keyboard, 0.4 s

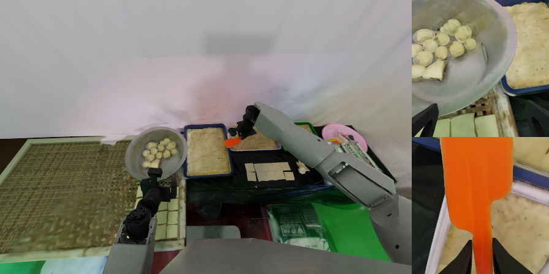R 223 682 455, -8 100 -5, -38 1 92, 21. L -168 597 179, 7 62 79, 100 0 -8, 89. Base. Head 0 56. Camera 785, 1 83 55, 100 -2 0

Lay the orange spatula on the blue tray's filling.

R> a89 r2 s20 k1 q11 j2 x5 L> x1
